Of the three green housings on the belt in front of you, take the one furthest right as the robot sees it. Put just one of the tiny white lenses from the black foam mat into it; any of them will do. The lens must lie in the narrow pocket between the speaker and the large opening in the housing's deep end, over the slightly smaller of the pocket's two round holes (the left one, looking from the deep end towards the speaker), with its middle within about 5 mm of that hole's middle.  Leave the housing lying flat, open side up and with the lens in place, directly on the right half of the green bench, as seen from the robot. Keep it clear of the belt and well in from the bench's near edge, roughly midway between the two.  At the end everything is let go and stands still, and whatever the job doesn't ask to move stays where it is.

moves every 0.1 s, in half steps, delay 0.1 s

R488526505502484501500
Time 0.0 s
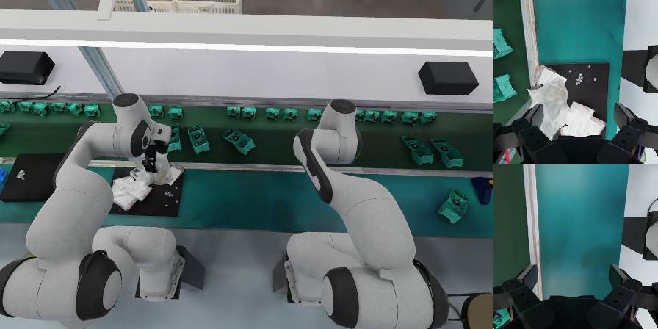C562 R568728371501600498501498400085e565639255 L415727373497600497497497400085e412640257

R477552512502470501500
R469572516502466504500
R472568518502466504500
R473560517503466503500
R472560516503466503500
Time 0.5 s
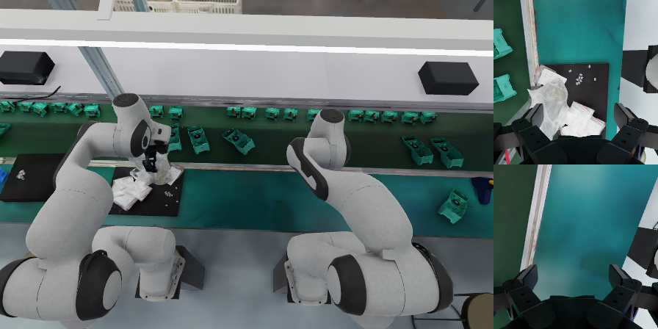C562 R561742374499600500530500404085e567637262 L415727373497600497497497400085e412640257

R472562516503466503500
R476562517503466503500
R472562518503466503500
R469562519503466503500
R468560523503466503500
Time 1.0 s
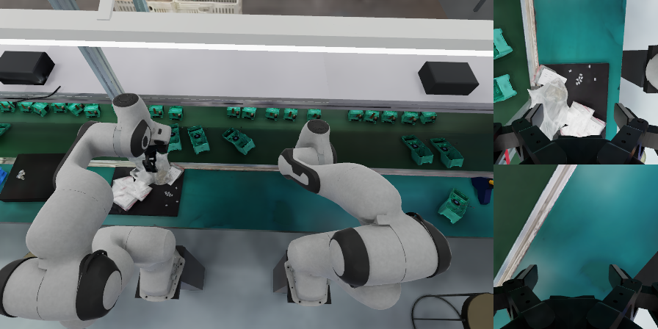C562 R553760379497600502562503421085e568634279 L415727373497600497497497400085e412640257

R468558526503466503500
R467556530503466503500
R466554532503466500500
R465550536503466500500
R464546538504466501500
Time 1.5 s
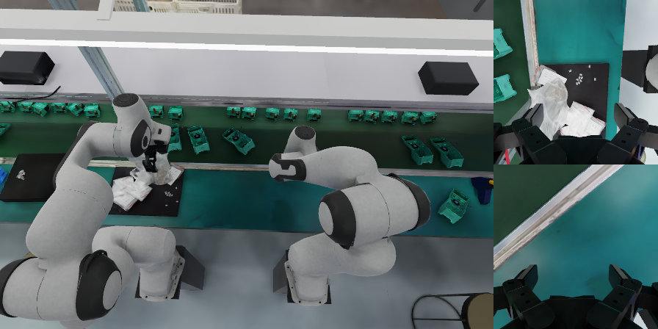C562 R545773385497600504582505443085e564633297 L415727373497600497497497400085e412640257

R463542545503466503500
R465540546503466503500
R461536551504466501500
R461534551504466501500
R461528551503466500500
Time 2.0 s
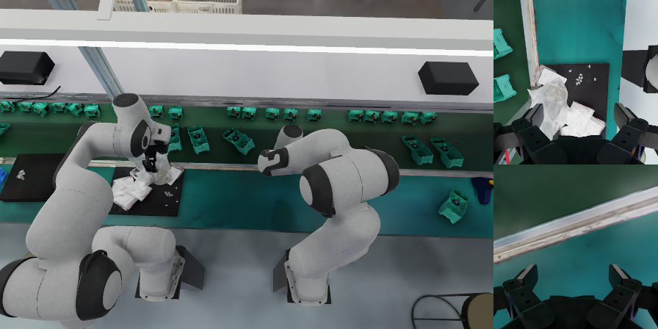C562 R534783398494600506597507477085e556638317 L415727373497600497497497400085e412640257

R461524556503466500500
R463518560504466501500
R464518559504466501500
R464512559504466501500
R464510559504466498500
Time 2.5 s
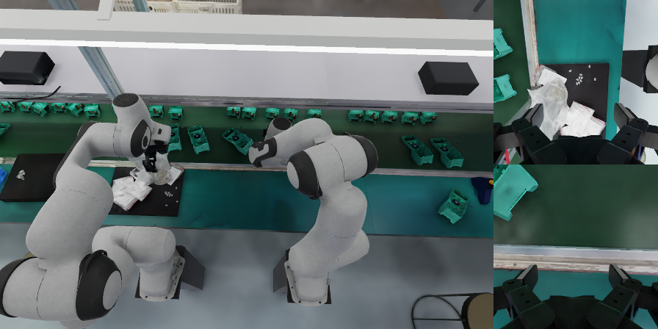C562 R524787414491599508599508510085e552645329 L415727373497600497497497400085e412640257

R464506559504466498500
R465504562504466498500
R466504563506466499500
R468504561504466498500
R466504560504466498500
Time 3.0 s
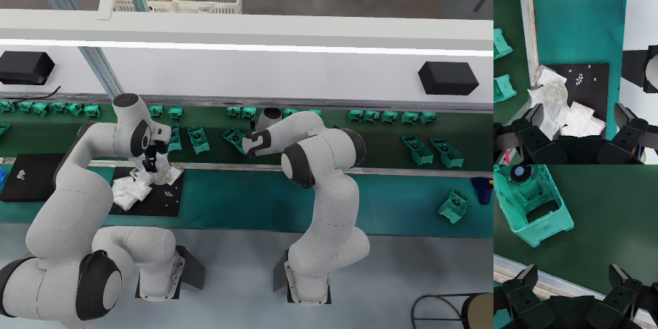C562 R515788429490599511591505541085e550652339 L415727373497600497497497400085e412640257

R465502562504466498500
R469502557504470498500
R475504546503474500500
R479504537503478500500
R489502520500490500500
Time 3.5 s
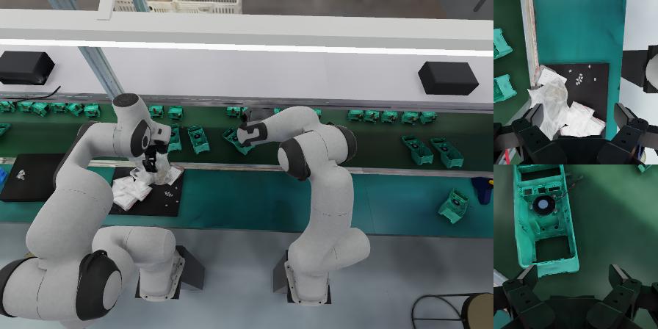C562 R508788441488599512579502562085e549658345 L415727373497600497497497400085e412640257

R490502515501492498500
R489502517501488498500
R486502520501488498500
R492504516500492500500
R494502513500494500500
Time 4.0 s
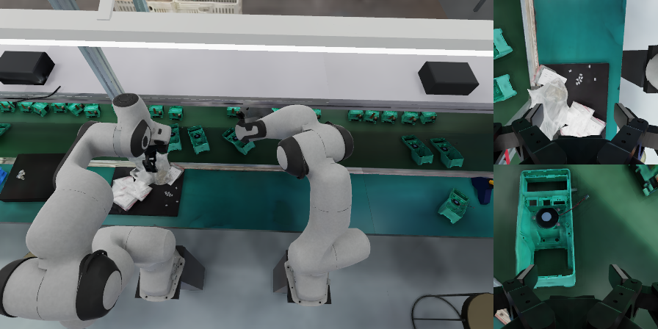C562 R505788445488599512573501568085e549661348 L415727373497600497497497400085e412640257

R493502512500492500500
R491504514501492498500
R491502514503492500500
R496502507
R497502503
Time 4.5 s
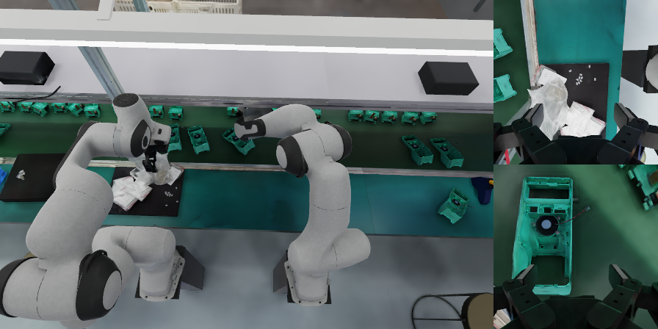C562 R504788448487598513569500572085e549663349 L415727373497600497497497400085e412640257

hold
hold
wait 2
R494504495500502500483
R490506490500504500483
R489522494500504500464
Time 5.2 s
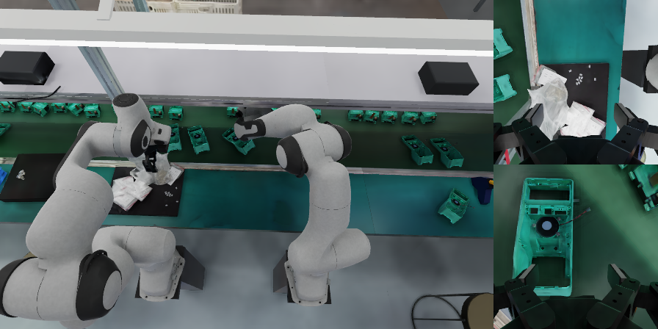C562 R502789447487598512570500571069e548664350 L415727373497600497497497400085e412640257

R493534499500502500473
R498534506500500500460
R499524507501500498469
R499506504500500497460
R500500500498500499462
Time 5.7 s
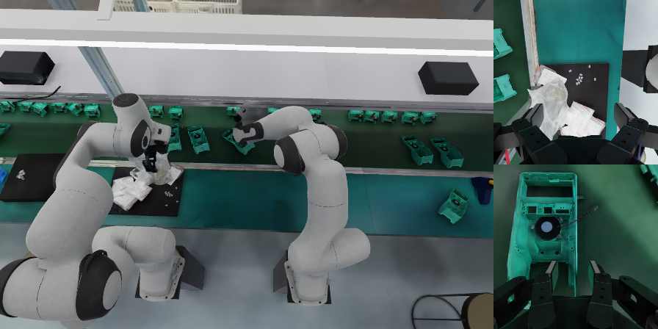C562 R502795447488598512570500571024e547667352 L415727373497600497497497400085e412640257

R500500500500500500471
R500500500500500500480
R500500497500500500489
R500502497500500500495
R500502497500500500495
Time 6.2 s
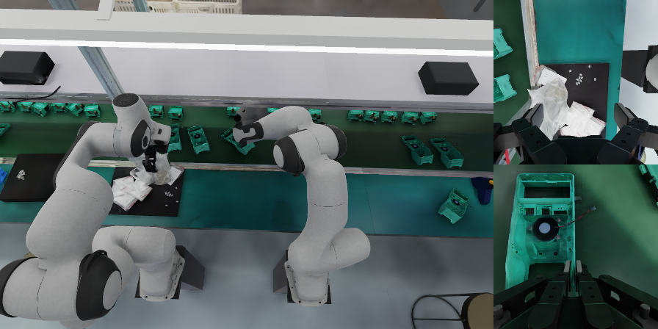C562 R502795448488598513570500571005e547666352 L415727373497600497497497400085e412640257

R500500497500500500495
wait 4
R500486497
R501472496
R503460487
R507456479
R504474483
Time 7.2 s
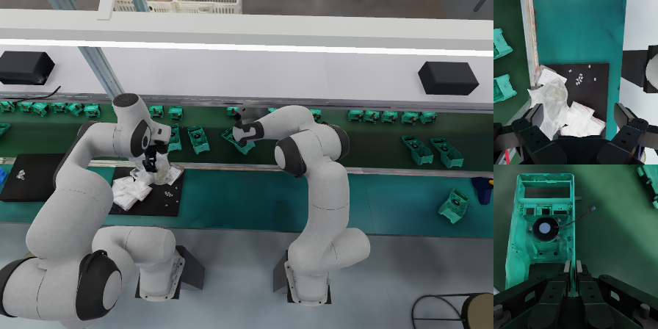C562 R502788444488599512570500571005e548663349 L415727373497600497497497400085e412640257

R503490497
R499500507
R498500509
R498496509
R499496507
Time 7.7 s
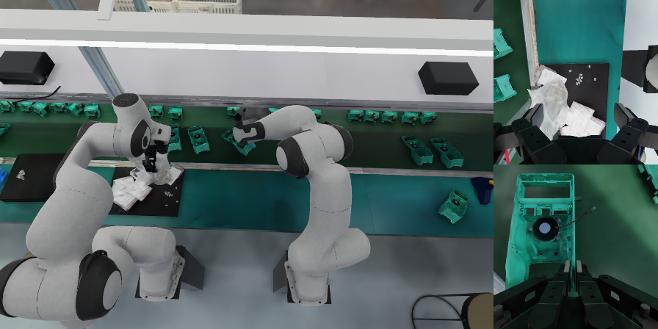C562 R502788443488598512570500571005e548660347 L415727373497600497497497400085e412640257

hold
hold
hold
hold
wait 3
R518500478500498500495 L503518497500500500460
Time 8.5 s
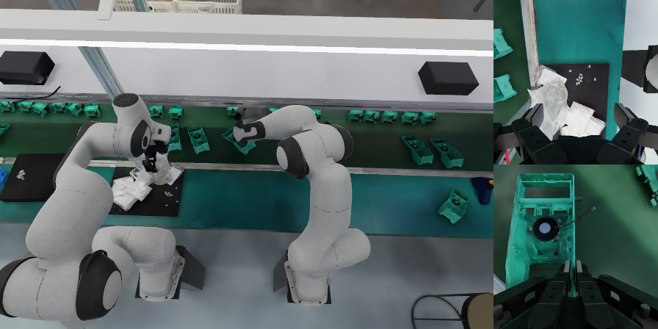C562 R502787444488598513570500571005e549659347 L415727373497600497497497400085e412640257

R536500457500494500495 L502536494500500500460
R550496443500494500495 L504548493500500500460
R546494444500494500495 L504546495500500500460
R540496448500494500495 L505542497498500499469
R540498445502494501495 L507544495498500499478
